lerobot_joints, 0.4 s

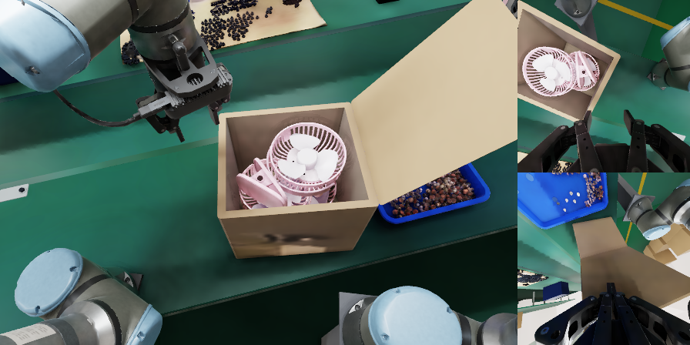R joints -109 -105 -67 -147 129 50, 398 -405 417, -37 76 -53, -92 -23 32, 1. L joints -115 -67 -105 -96 93 -242, 250 61 349, 3 3 -100, -62 79 0, 61. Camera -80 -115 761, 51 12 -85, 13 -99 -7
{"right_j1.pos": -108.7, "right_j2.pos": -105.3, "right_j3.pos": -66.7, "right_j4.pos": -146.6, "right_j5.pos": 128.8, "right_j6.pos": 50.1, "right_grip.pos": 1, "left_j1.pos": -114.5, "left_j2.pos": -66.5, "left_j3.pos": -105.1, "left_j4.pos": -95.9, "left_j5.pos": 93.2, "left_j6.pos": -242.4, "left_grip.pos": 69}

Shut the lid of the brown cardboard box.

{"right_j1.pos": -103.7, "right_j2.pos": -96.5, "right_j3.pos": -86.1, "right_j4.pos": -132.9, "right_j5.pos": 132.2, "right_j6.pos": 54.3, "right_grip.pos": 0, "left_j1.pos": -105.9, "left_j2.pos": -62.1, "left_j3.pos": -102.1, "left_j4.pos": -104.3, "left_j5.pos": 90.6, "left_j6.pos": -234.4, "left_grip.pos": 100}
